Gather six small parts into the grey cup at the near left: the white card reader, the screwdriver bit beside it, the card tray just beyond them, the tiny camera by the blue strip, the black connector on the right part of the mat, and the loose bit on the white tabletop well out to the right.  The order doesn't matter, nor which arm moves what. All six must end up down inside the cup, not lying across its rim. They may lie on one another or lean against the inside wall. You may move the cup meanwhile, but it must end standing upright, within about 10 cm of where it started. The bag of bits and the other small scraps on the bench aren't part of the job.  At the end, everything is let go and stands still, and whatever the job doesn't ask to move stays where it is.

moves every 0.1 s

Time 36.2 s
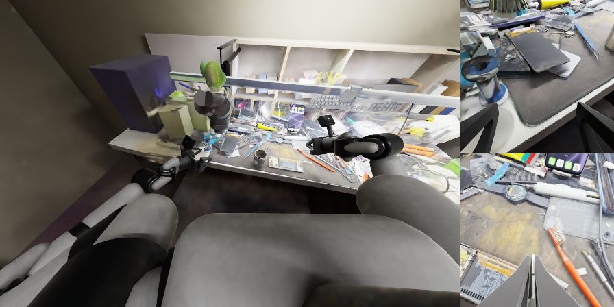C546 R590594356488566574599499517004e605589249 L477608352566532568572500430072e418577236

B511498519
B511498519
B511498519
B511499519
B511499519
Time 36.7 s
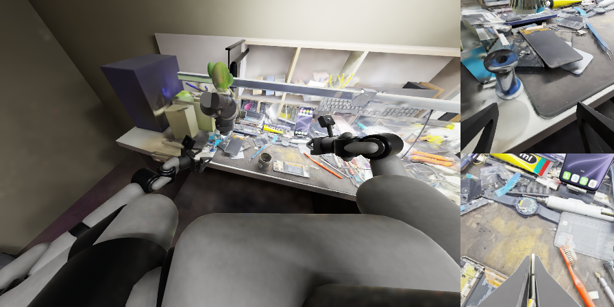C547 R586595354488566574599499517004e601590247 L473608351566532568572500430072e413578235

B511499519
B511498518
B511498518
B511498519
B509499513
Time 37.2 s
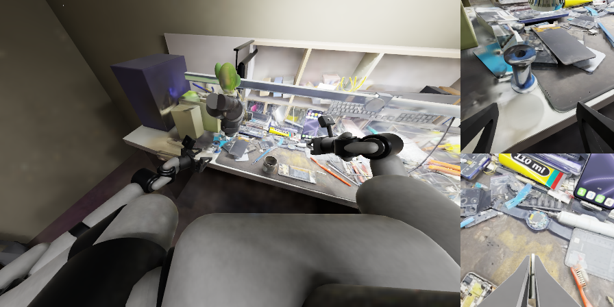C547 R587595357488566574599499517004e603590250 L474609353566532568572500430072e415578237

B506499508
hold
hold
hold
hold
R495499498498497499500
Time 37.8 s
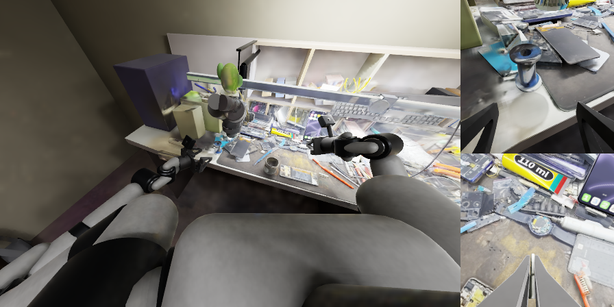C546 R586593358487566574598499518004e603587251 L473606353566532568572500431072e415575237

R490500496497495499500
R481501493495491499500
R473503490492487499500
R470502489491484497500
R470501489491484496500
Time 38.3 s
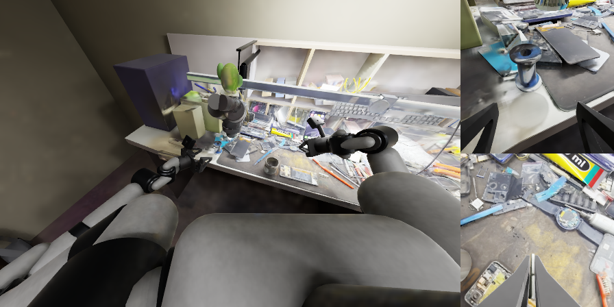C546 R576595354477575563594499535004e606582254 L473606353566532568572500431072e415575237

R469501488491484496500
R469501488492484496500e519468514
R470501488492484495500e521461515
R474501489493485494500
R475499490493486494500
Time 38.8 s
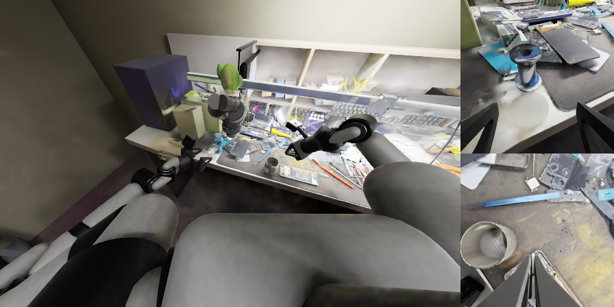C546 R559597347468585542580501560004e613569263 L473606353566532568572500431072e415575237

R477499491494487494500
R488498496497491495500e509464514
R491498498498493496500e509463511
R492499497497494495500
R489498496497494496500
